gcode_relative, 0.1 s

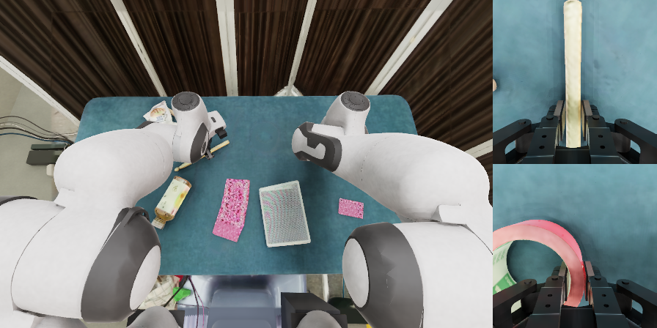R 584 -275 45, 0 0 -100, -100 -1 0, 14. L 591 139 23, 0 0 -100, -84 -54 -1, 16. Camera 239 -22 846, 35 1 -94, 2 -100 0

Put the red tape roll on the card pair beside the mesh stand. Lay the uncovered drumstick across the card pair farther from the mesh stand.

T1 G91 G1 X0.2 Y0.2 Z6.5 A0.0 B0.0 C0.0 S0.4
T2 G91 G1 X0.1 Y-0.2 Z6.6 A0.0 B0.0 C0.0 S0.0
